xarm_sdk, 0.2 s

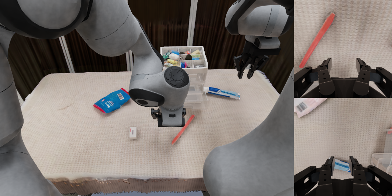R 526 -415 208, -1 -1 -100, -3 100 -1, 30. L 389 -81 74, 37 3 -93, -3 100 2, 50. Camera -153 -36 675, 75 5 -66, 4 -100 -3
right.set_servo_cartesian([525.6, -414.6, 207.8, -179.3, -0.3, -178.3])
right.set_gripper_position(297)
left.set_servo_cartesian([389.4, -80.6, 74.5, 178.6, 21.7, -178.6])
left.set_gripper_position(496)

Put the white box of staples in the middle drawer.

right.set_servo_cartesian([505.2, -436.6, 185.9, -179.8, 0.0, -178.6])
right.set_gripper_position(299)
left.set_servo_cartesian([375.9, -41.9, 87.9, 179.9, 15.9, -177.2])
left.set_gripper_position(495)
